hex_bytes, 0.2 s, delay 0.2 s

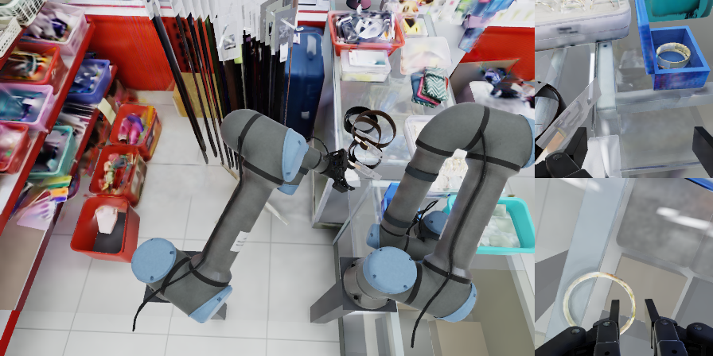R 526 1221 339, 0 100 0, 95 0 31, 23. L 351 1130 601, 81 58 -7, -13 6 -99, 87. Camera 1241, 0 88 47, 100 0 0

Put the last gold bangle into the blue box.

80080081A800800800BC9800800800800800800005
